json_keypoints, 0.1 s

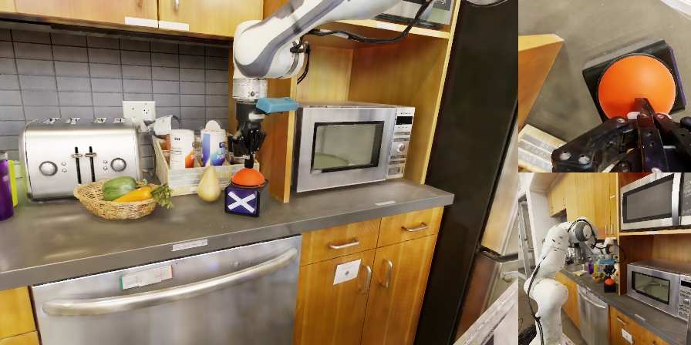R 633 124 130, -1 -1 -100, -28 96 -1, 0. Camera -21 610 342, 75 -60 -28, -61 -79 4
{"arm": {"points": [634.0, 125.3, 250.1, 636.2, 114.6, 130.2, 630.4, 134.2, 130.1]}}

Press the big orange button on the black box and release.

{"arm": {"points": [623.8, 127.9, 279.7, 631.6, 98.4, 159.8, 615.4, 156.6, 159.6]}}
